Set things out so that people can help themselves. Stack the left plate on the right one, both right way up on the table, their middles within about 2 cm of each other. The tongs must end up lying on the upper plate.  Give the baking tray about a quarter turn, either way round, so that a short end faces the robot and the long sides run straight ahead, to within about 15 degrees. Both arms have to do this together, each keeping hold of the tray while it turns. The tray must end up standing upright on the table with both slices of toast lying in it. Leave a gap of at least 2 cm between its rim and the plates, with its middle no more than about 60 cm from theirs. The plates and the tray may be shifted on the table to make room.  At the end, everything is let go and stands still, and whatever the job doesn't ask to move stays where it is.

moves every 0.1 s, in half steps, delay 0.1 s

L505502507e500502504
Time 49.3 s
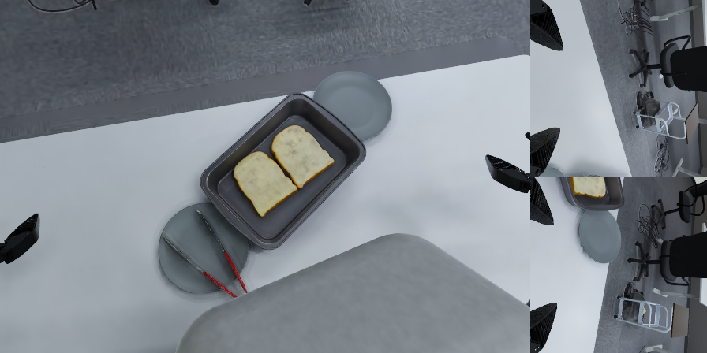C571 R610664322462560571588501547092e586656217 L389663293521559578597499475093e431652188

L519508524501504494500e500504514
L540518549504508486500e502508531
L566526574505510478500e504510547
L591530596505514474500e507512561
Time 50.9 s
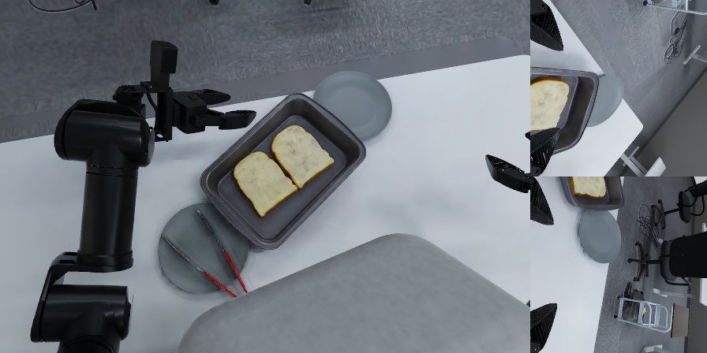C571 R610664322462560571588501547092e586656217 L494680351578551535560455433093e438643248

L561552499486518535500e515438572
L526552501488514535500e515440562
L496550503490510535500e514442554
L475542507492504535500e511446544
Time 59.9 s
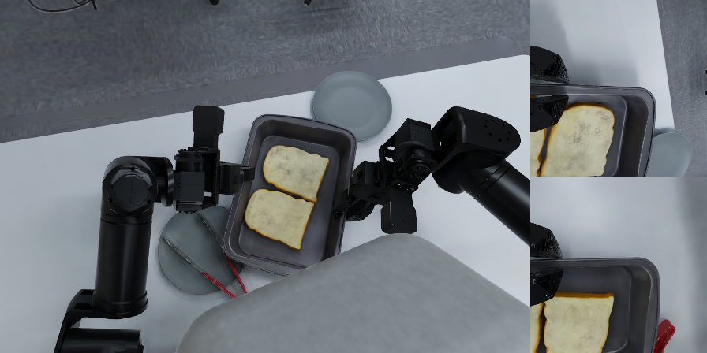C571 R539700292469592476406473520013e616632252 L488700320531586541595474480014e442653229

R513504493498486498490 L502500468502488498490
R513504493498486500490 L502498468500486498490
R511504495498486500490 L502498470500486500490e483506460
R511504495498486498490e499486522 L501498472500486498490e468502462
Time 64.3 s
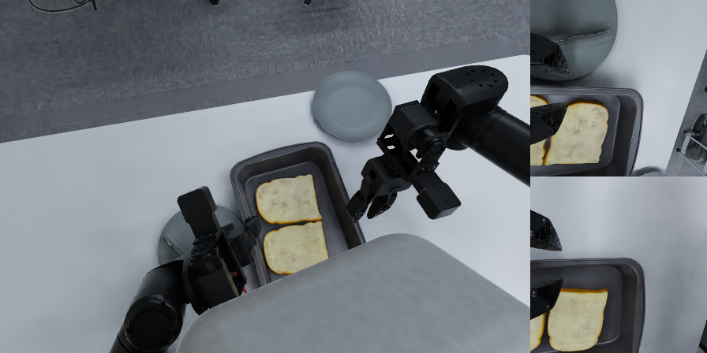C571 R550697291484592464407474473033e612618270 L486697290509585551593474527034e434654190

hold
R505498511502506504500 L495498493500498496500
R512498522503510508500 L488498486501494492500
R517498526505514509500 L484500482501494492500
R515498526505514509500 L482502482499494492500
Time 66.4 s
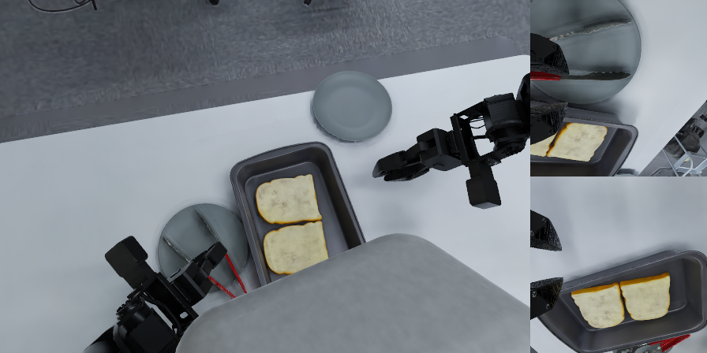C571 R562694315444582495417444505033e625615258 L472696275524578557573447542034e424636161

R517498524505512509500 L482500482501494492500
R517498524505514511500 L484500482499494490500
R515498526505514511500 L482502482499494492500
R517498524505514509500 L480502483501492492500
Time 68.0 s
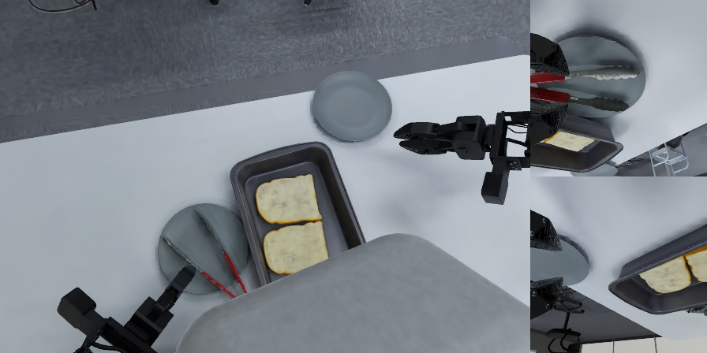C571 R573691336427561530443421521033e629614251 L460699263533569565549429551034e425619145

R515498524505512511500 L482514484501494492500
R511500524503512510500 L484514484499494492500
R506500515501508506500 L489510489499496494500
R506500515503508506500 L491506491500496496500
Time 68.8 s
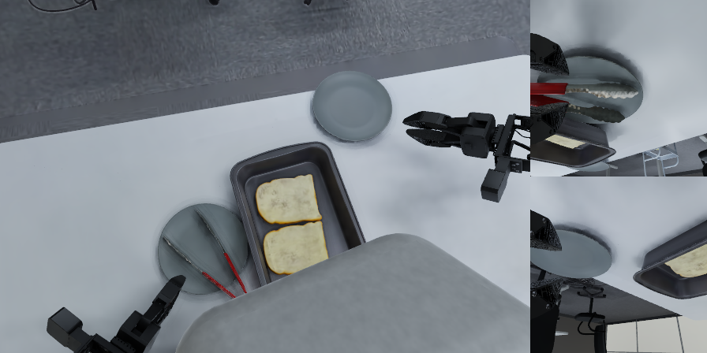C571 R578690344426551543454414524033e628616251 L455702259535566567539425553034e426615143

R505502511501506506500 L491506491500496496500
R503500510501506506500 L493506491500496496500
R503500510502506504500 L493506491500496496500
R503498510503506504500 L493506491498498496500
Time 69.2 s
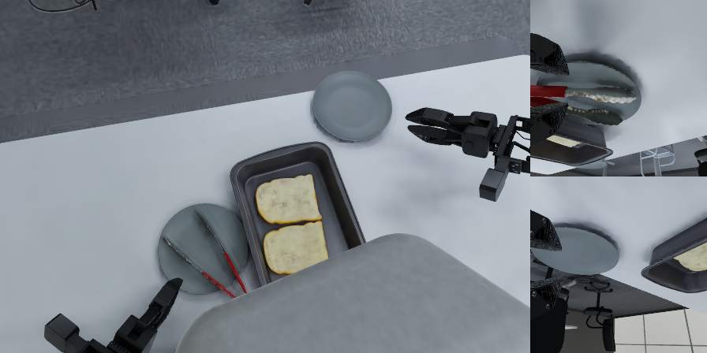C571 R579690346426549547458413524033e628617250 L454703258535564568536423553034e426615143

R503500508503504506500 L493504493498498496500
R501500506501504506500 L495504495
R501500508 L495506493500498498500
R501500508502504504500 L497504494500498496500
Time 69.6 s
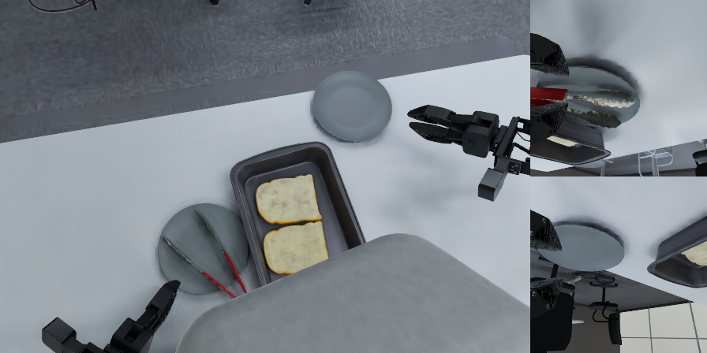C571 R580689348426546550462411524033e627618250 L453703257536563569533423554034e426614143

R503500508 L495504491
R503502508502504504500 L495504493500498498500
R501500510502504504500 L495504493500498496500
R501500508502504504500 L495504493
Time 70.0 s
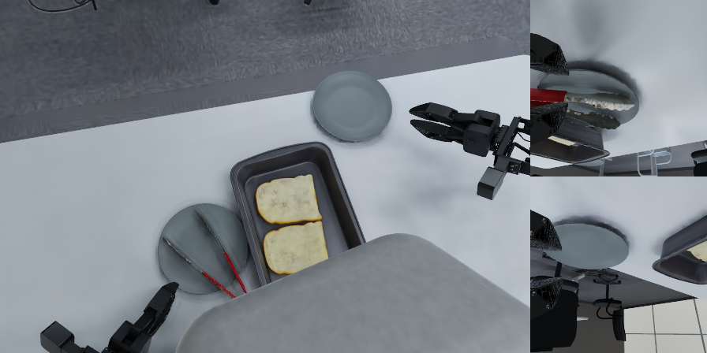C571 R581689349426544552464410524033e627619251 L452704256536562569531422554034e426614142

R503500508502504504500 L493506493500498498500
R503500508502506504500 L495504493500498498500
R501500508 L497504494
L498502496
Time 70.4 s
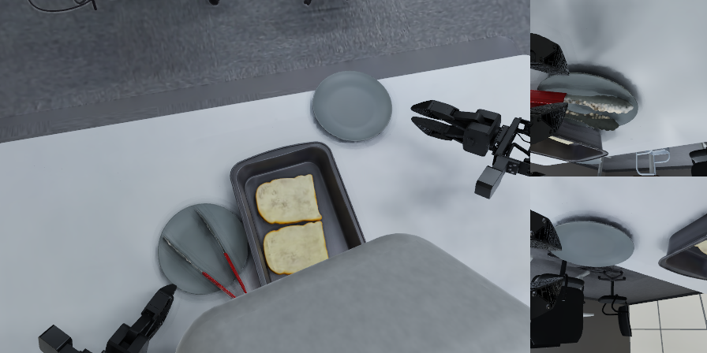C571 R582689351427541555467409524033e626619251 L451705255536562570530421554034e426614142

hold
hold
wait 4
L502510504
L503520508
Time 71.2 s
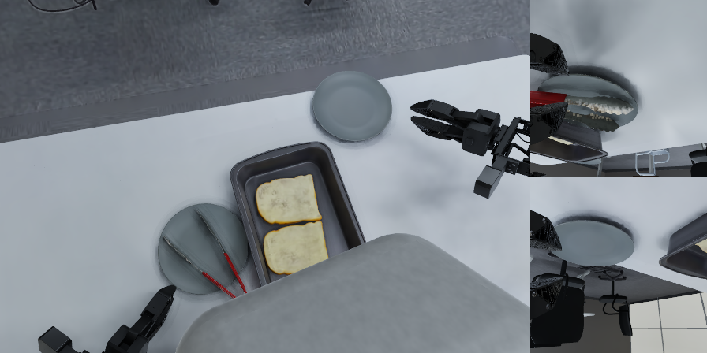C571 R582689351427541555467409525033e626620251 L451705255536562570529421554034e426614142

L507524511
L508524513
L508524513
L507522513
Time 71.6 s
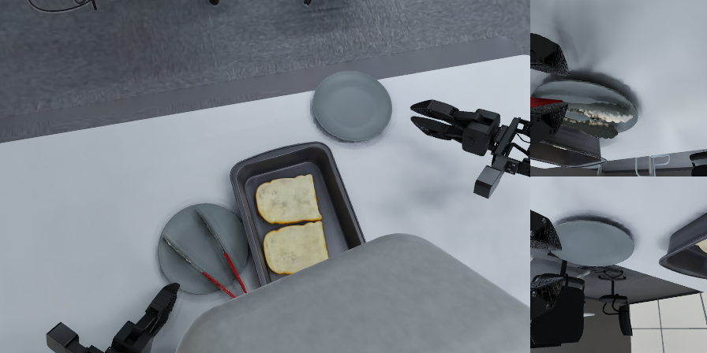C571 R582689351427541555467409525033e626620251 L452711256536562570529421555034e427618144

L508516517
L510512519
L512508522
L512506520
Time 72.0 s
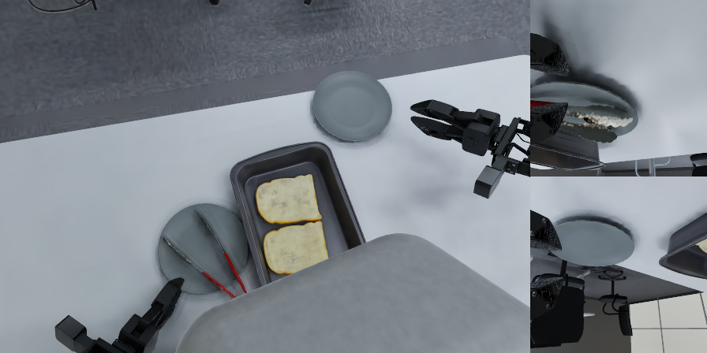C571 R582689351427541555467409525033e626620251 L454713259536562570529421554034e427622146

L512504522
L510504519
L507502513500498498466
L503500506500498498466
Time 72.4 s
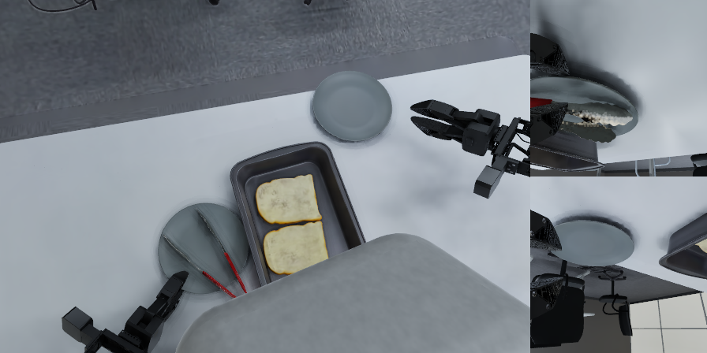C571 R582689351427541555467409525033e626620251 L455714263536562570529421555026e428625148

L502498502500500500475
L502498504500500500494
hold
hold
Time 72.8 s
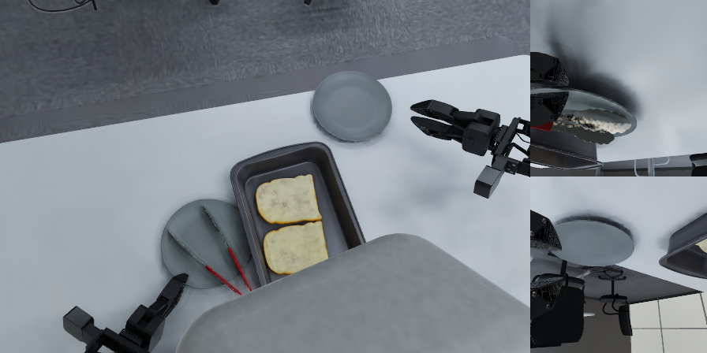C571 R582689351427541555467409525033e626620251 L456714263536561570528421555006e428625148

hold
L490494497504500498496
L481488494508500497496
L473486491511500495496
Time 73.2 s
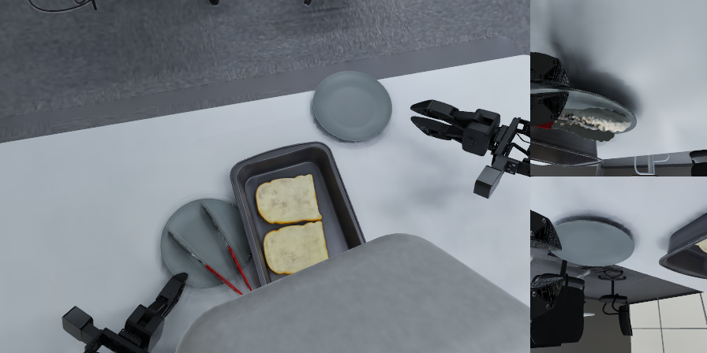C571 R582689351427541555467409525033e626620251 L455712263537559572527419553005e427624148

L473486489511500495497
L473486491509500495498
L475484491509500495498
L482476498509500495498
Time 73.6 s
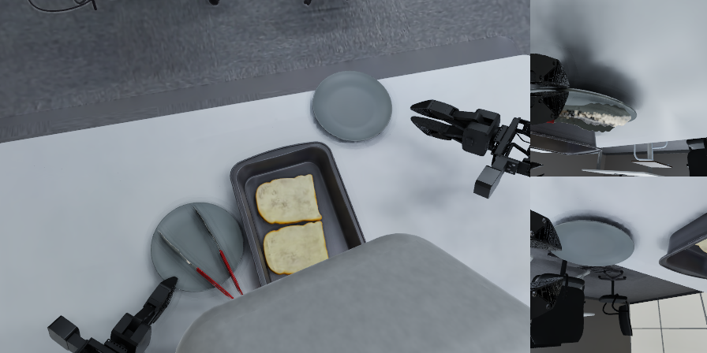C571 R582689351427541555467409525033e626620251 L450710261539553575524415547003e425622147

L490474499506500497498
L496468502506500497498
L502464502506500497498
L502462502
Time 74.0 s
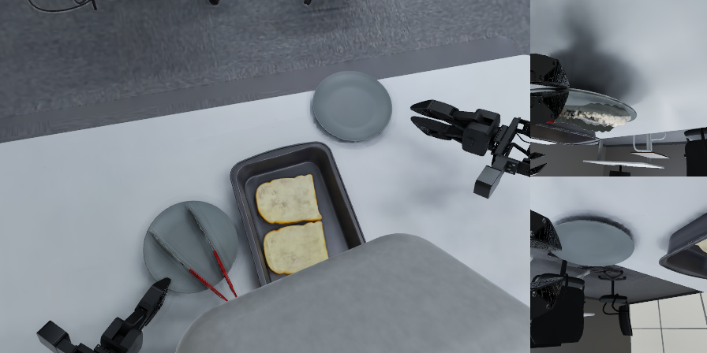C571 R582689351427541555467409525033e626620251 L448705261540549577523413544003e424618146

L502462502
L502464504504500497498
L502464502506500497498
L502462502506500497498e509490489
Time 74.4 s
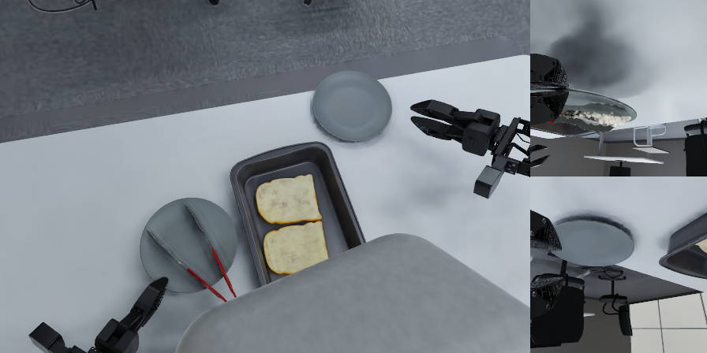C571 R582689351427541555467409525033e626620251 L448700261541548578522412542003e424616144

L502462502
L500462504504500498498
L500464504506500499498
L502476502
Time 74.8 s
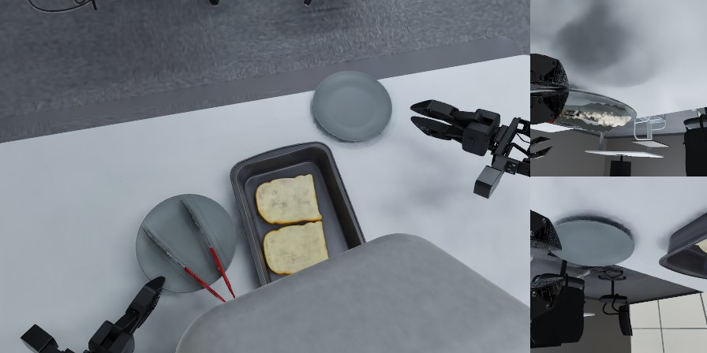C571 R582689351427541555467409525033e626620251 L448694261541546579521411540003e425613143

L502486502
L502492502
L502492504
L502492504
L502492504
L502494502
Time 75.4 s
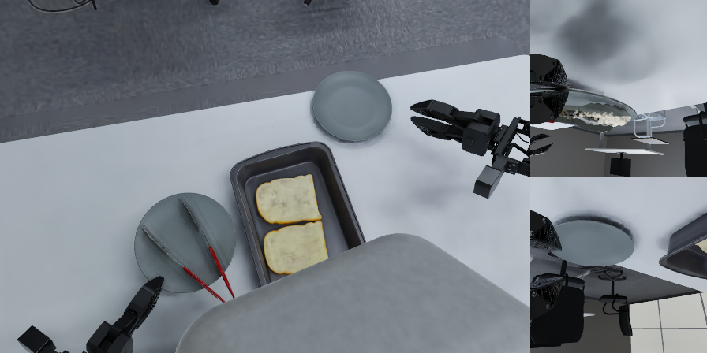C571 R582689351427541555467409525033e626620251 L448692261541544580521410539003e425612142

L502496502
hold
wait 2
L501500506e500504504
L506506521500500498498e499520510
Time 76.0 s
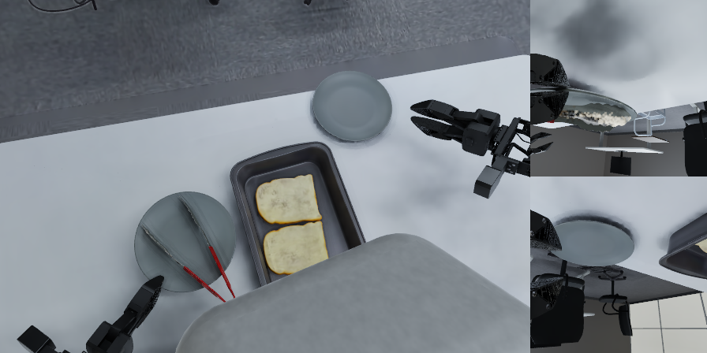C571 R582689351427541555467409525033e626620251 L448691261541544580521410539003e425614143

L513512540500498496498e500540520
L523518561503498494498e502558532
L533518580505500495498e502574547
L543516598505502495498e501582563
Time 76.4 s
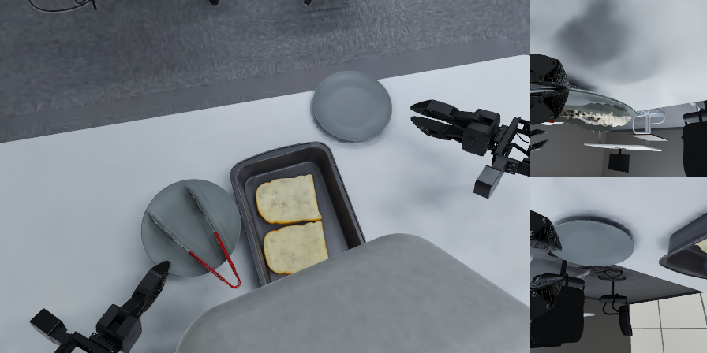C571 R582689351427541555467409525033e626620251 L451694270542542581518409538003e425622148

L553510611505502493498e501586577
L562504620505506495498e499586589
L569498625504510497498e500582603
L575486628504510498498e498572613
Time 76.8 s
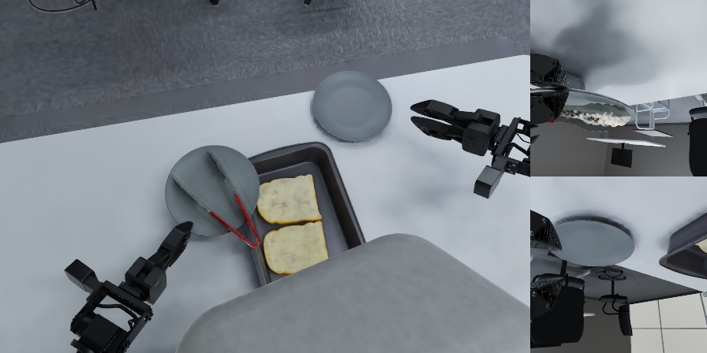C571 R582689351427541555467409525033e626620251 L462696292545539580516408535003e426638163

L578480624504512500498e498560617
L579474616506516503498e496548618
L570472607505514507498e496536616
L563470596503514508498e497524608
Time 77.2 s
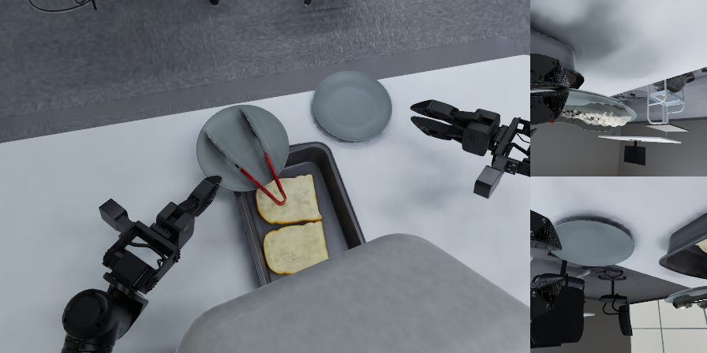C571 R582689351427541555467409525033e626620251 L478692318552537577521407531003e425650187

L555470579503512508498e496514596
L542472566503510508498e496506580
L533482546501508508498e497502560
L517490528501504506498e497500538
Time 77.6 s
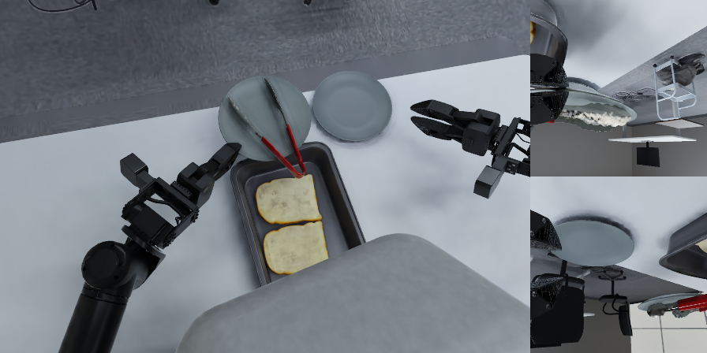C571 R582689351427541555467409525033e626620251 L487686332555539573528408528003e425652202

L507498511e498500516
L500504502
L498506500
L496504502
